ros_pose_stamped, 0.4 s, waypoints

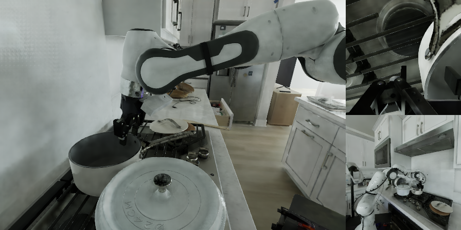R 671 295 132, 18 6 -98, -31 95 0, 53. Camera 214 589 425, 62 -70 -36, -74 -67 4
pose: {position: {x: 0.6708, y: 0.2952, z: 0.1321}, orientation: {x: -0.158, y: 0.983, z: 0.014, w: 0.093}}
gripper: {position: 0.0533}

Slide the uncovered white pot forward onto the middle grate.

pose: {position: {x: 0.6729, y: 0.2914, z: 0.1294}, orientation: {x: -0.169, y: 0.980, z: 0.018, w: 0.104}}
gripper: {position: 0.0540}
